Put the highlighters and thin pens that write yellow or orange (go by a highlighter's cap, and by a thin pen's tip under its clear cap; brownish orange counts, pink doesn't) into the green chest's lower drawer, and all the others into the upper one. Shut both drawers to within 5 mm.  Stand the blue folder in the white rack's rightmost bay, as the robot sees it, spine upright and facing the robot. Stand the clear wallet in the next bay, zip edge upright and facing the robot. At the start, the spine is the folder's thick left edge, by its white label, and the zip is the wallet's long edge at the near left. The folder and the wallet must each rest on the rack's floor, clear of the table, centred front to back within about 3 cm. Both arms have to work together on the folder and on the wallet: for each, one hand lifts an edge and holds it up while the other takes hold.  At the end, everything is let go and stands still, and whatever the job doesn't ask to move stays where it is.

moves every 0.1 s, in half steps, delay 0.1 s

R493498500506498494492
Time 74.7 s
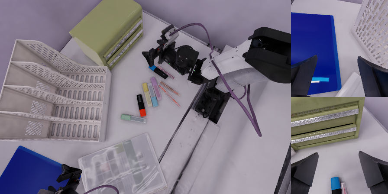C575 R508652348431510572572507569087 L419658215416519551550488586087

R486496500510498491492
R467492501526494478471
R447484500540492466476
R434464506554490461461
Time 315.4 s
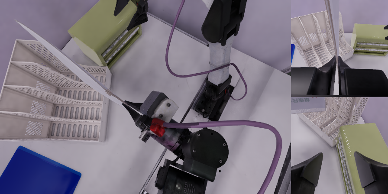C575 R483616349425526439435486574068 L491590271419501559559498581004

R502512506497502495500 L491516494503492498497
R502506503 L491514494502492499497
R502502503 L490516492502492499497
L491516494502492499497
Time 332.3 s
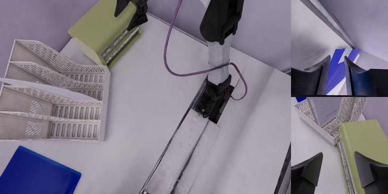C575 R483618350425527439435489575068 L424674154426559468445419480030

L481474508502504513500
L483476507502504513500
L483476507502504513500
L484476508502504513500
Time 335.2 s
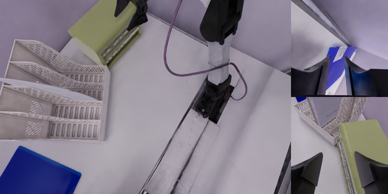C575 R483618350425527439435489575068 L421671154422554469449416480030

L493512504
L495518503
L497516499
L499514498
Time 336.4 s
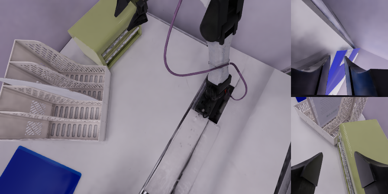C575 R483618350425527439435489575068 L421678155422555470449416480030

L499512498
L502518499
L500500500500500500500
L500500500
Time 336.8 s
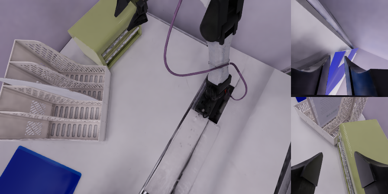C575 R483618350425527439435489575068 L419678155420552470452415480030

hold
L503504501
L501500502
L497494502
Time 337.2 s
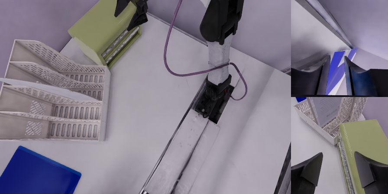C575 R483618350425527439435489575068 L419677155420552470452415480030

L485492506
L472496509
L465500509
L465502505
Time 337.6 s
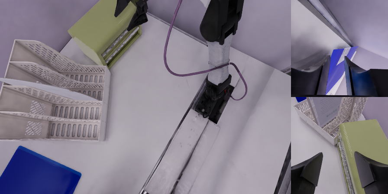C575 R483618350425527439435489575068 L418676157420552471452415480030

L473506499
L478508496498494497500
L478508496499494498500
L482506495499494498500
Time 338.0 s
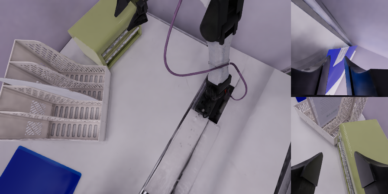C575 R483618350425527439435489575068 L414676158420552472452415480030

L482504495
L482502495
L479502495
L481502496
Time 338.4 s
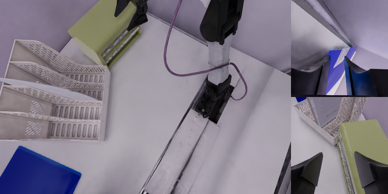C575 R483618350425527439435489575068 L413677159420553472452415479030

L485502496497496499470
L488504496496498498470
L488502493497498499482
L498514494496498493494
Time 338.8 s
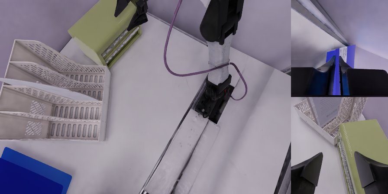C575 R483618350425527439435489575068 L410675159418550471455413479007

L504520495496498491495
L504520495496498491495
L504520495496498491495
L504520495496498491495
L504520495496498491495
L505520497496498491495
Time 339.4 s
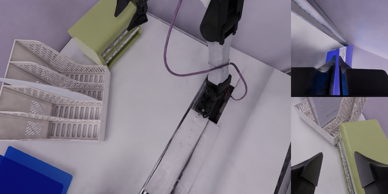C575 R483618350425527439435489575068 L410675159418549471455413479006

L505520497496498491495
L507520496498498489495
L508520497498498489495
L508520497498498489495
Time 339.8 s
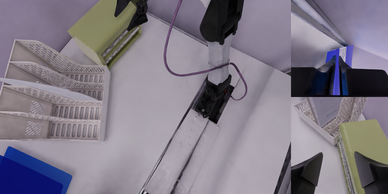C575 R483618350425527439435489575068 L409675158418549470456413480006

L508520497498498489495
L508520497498500489495
L508520497498500489495
L509520496498500489495
L509520496498500489495
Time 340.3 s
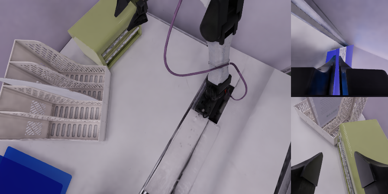C575 R483618350425527439435489575068 L409675158418549470455413480006

L509520496498500489495
L509520496498500489495
L509520496498500489495
L511520498499500491495
L511520498499500491495
L511520498499500491495
L511518498499500491495
L512518497499500491495
L512518497499500491495
L512518497499500491495
L511518498499500491495
L511518498499500491495
L512510499497500495495
L511504498494500499495
L511484498490500509495
L511464498483500518495
L509440499477502530495
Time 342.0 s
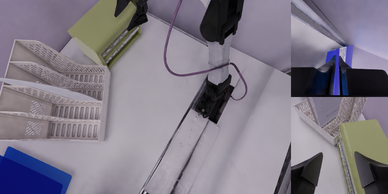C575 R483618350425527439435489575068 L409675158418548469456412481006

L502416503476504540495
L493384512465512541495
L486354519458518541495
L484322530447526536495
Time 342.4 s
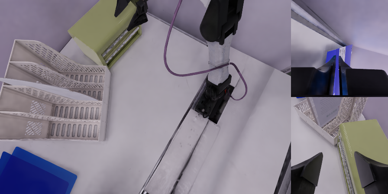C575 R483618350425527439435489575068 L412670158414539466461408493005

L489314537441530530496
L494332541435530518500
L491344540435528510500
L490348543435530508500
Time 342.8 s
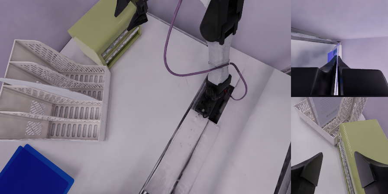C575 R483618350425527439435489575068 L410644162406517470475406523002

L493348543434530506499
L497350546432532507499
L499348549432534507499
L504352548432534510499
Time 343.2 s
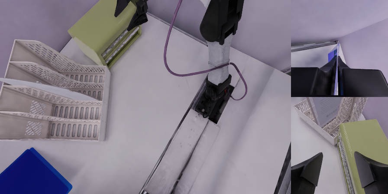C575 R483618350425527439435489575068 L409624166403509477479418553002

L509352549433536512499
L515358548434538513499
L521366546435542510499
L527376544437546506499
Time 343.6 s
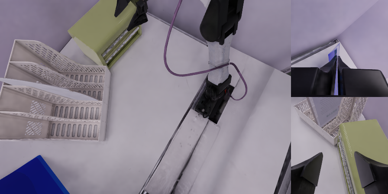C575 R483618350425527439435489575068 L409606171401505490489437577002

L532386544437550504499
R500502490 L538396542441552501499
R503502479 L539406539442552500499
R506506452496498498500 L541414540444554499499
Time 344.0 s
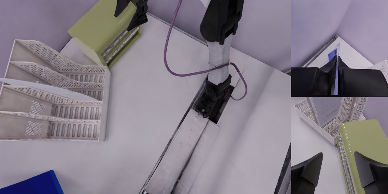C575 R483619350425527439435490575068 L412591176401509509505462592002

R507498432499498498500 L545418542444554499499
R506496412500496500500 L551422543445554501499
R502496402500494500500 L556424547446556503499
R501500405500496500500 L562428552447556504499
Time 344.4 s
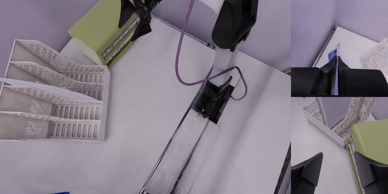C575 R486620338427527437434496575068 L418583180407523527524485596002

R499506413499498498500 L566434555448554506499
R499512416499500498500 L574448563457560507499
R496510418499500498500 L583460572466566506499
R496510418499500498500 L592474583475570505499
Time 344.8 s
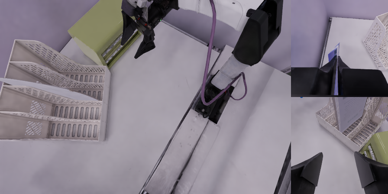C575 R490621321430526433431500573068 L427577185417537541546506588002

R496510418499500498500 L599482593480574506499
R500512421499502498500 L608494603483576507499
R501514422499504498500 L613498607486574507499
R503514423498500501500 L615500606488572508499
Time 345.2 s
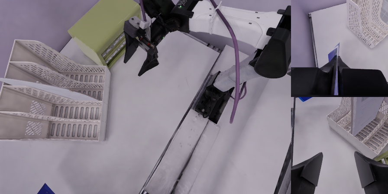C575 R493623306433525430429504570068 L441581198438549561574511566002

R505514425496496505500 L616498600491568508499
R507516425496490508500 L609498590492560510499
R509520424493488512500 L602502590494556509499
R513518423493484514500 L595506590494554506499
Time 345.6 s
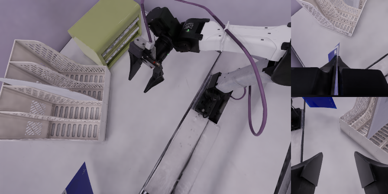C575 R497627291437523425425508565068 L462586214469559575595513529002

R519518422492484517500 L590512591494550502499
R521512423492482520500 L587518596493548497499
R522508422493480522500 L590520601494546494499
R517502433493482522500 L592518604494546492499
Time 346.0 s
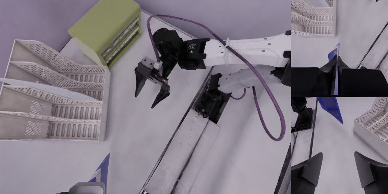C575 R503633278445517419419509557068 L479591227495568573599513494002

R514498442495486521500 L598514605498548489499
R505494461495490518500 L598508605500548490499
R500490471497494517500 L601500606504550488499
R493490483497498514500 L584490588511542488499
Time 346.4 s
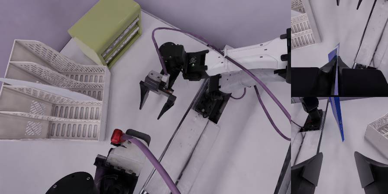C575 R507635270451512414414507550068 L493601240517578560594505467002

R494494487500498510500 L567484571515534487499
R495498489498500508500 L544482543519520489499
R495500489500500507500 L534484535518514488499
R497502488499500506500 L530486533517510489499
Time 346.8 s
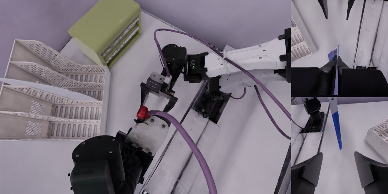C575 R507634268452509412412504548068 L500602247526579555589503454002

R497502488 L526488531517508489499
R495502489499500506500 L525490529517508489499
R496504491 L523492530515508490499
R494502492500500507500 L523494528515506490499
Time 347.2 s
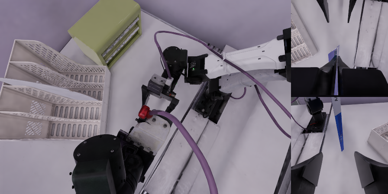C575 R509634266454508411411504546068 L500602247527578556589503454002

R493504490 L522496526513506491499
R493504493 L523496523513506491499
R491504494 L522498521510506491499
R491506497 L519498521510506491499
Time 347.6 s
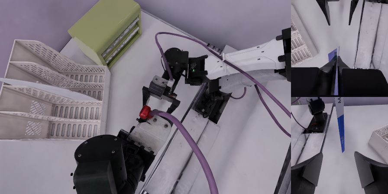C575 R509634265455507411411503545068 L501602248527577557588504453002

R490506500 L519498521510506491499
R490506500 L519498521510506491499
R490506500 L518498519509506492499
R490506500 L518498519509504492499
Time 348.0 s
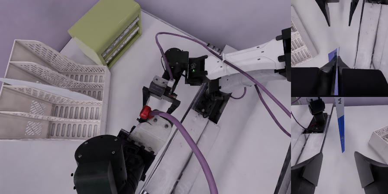C575 R509634265455507411411503545068 L501602248528577558588504453002

R490506500 L518498519509504492499
R490506500 L517498518509504492499
R490506500 L517498518509504492499
R491506501 L517498518509504492499
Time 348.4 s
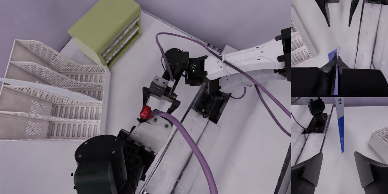C575 R509634265455507411411502545068 L501602248528577558588504453002

R494502502 L517498518509504492499
L517498518509504492499
L517498518509504492499
L517500518509504492499
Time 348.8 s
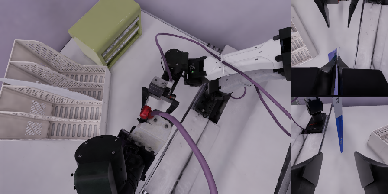C575 R508635265454507411411502546069 L501602249528576558588504453002

L517502518509504492499
L517502518507504493499
L517502518506504491499
L517502518506504491499
L517502518506504491499
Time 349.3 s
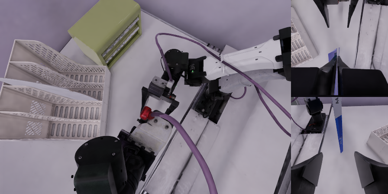C575 R508635265454507412411502546069 L501602248528576559588504453002

L517502518506504491499
L517502518506504491499
L517502518506504491499
L516502516504504492499
L513502513504502492499
L512502511503502493499
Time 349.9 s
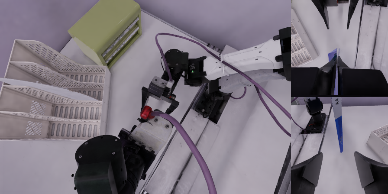C575 R508635265454507412411502546069 L502602249529575559588504452002

L512502511503502493499
L512502511503502493499
L512502511503502493499
R493502490497500502500 L512502511503502493499
R489504481495498503500 L512502511503502493499
R476508461491498508500 L512502511503502493499
R465508449486498512500 L511502509504502495499
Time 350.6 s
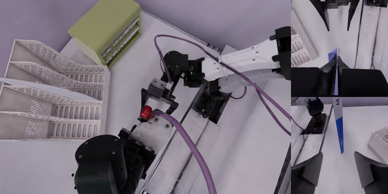C575 R507636263455506411411503545069 L502602250529575559588504452002

R458502441483500518500 L511502509504502495499
R454492442481502525500 L510502508
R454474446485504527495 L509502506
R456464450487506528495 L508502504
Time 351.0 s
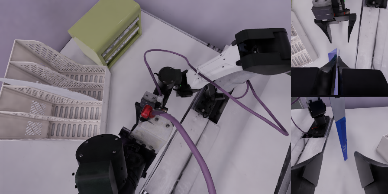C575 R503642253459501409409506541068 L502602250530574560587504451002

R458452451491506526489 L508502504
R451450453493506522493 L507502503
R453456459494506516491 L507502503
R456466467496508512495 L508502502
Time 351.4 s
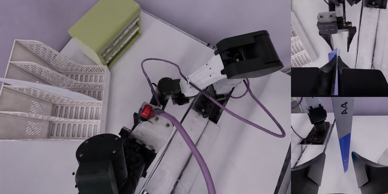C575 R500640244460495409409502540057 L502602250530574560587504451002

R468474481497508509500 L508502502
R473478492498506508500 L507502503
R477482498497506507500 L507502503
R478484500499504506500 L506502501
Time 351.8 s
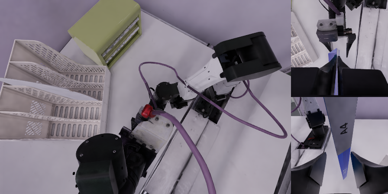C575 R498639241458494409409501542053 L502602251531574560587504451002

R480484499500504507460 L506502501
R480482499498504508460 L506502501
R483482500498504508460 L506502501
R491482494499498506484 L502502503
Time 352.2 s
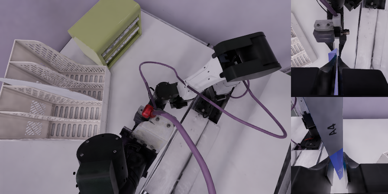C575 R496639242455494411411500545017 L503602250532573560587503451002

R491482494499498506485
R491482494499498506485
R491482494499498506486
R491482494499498506490
R491482494498498504490
R491482494
R492482496
